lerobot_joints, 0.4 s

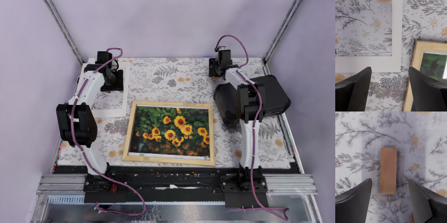R joints 5 138 110 -14 2 3, 616 -245 46, 74 4 -67, 4 -100 -1, 57. L joints -3 106 91 -48 -2 -4, 427 292 140, 47 1 -88, 3 -100 0, 56. Camera -176 8 954, 50 2 -86, 1 -100 -2
{"right_j1.pos": 5.5, "right_j2.pos": 138.3, "right_j3.pos": 109.9, "right_j4.pos": -14.5, "right_j5.pos": 2.2, "right_j6.pos": 3.0, "right_grip.pos": 64, "left_j1.pos": -2.7, "left_j2.pos": 105.9, "left_j3.pos": 91.4, "left_j4.pos": -47.9, "left_j5.pos": -2.0, "left_j6.pos": -3.9, "left_grip.pos": 64}

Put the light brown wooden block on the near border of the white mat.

{"right_j1.pos": 6.2, "right_j2.pos": 139.8, "right_j3.pos": 112.1, "right_j4.pos": -13.1, "right_j5.pos": 2.9, "right_j6.pos": 3.3, "right_grip.pos": 63, "left_j1.pos": -2.7, "left_j2.pos": 106.0, "left_j3.pos": 91.4, "left_j4.pos": -47.9, "left_j5.pos": -2.0, "left_j6.pos": -3.9, "left_grip.pos": 64}
